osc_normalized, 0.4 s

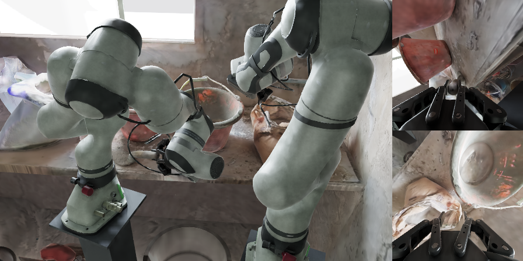R 511 -80 236, 43 8 -90, 33 91 24, 54. L 218 212 75, 38 83 -40, -45 -21 -87, 29. Camera -624 -311 849, 76 32 -56, 39 -92 0

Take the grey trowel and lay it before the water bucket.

[0.000, 0.000, 0.000, 0.000, 0.000, 0.000, -0.23, 0.000, 0.000, 0.000, 0.000, 0.000, 0.000, -0.28]
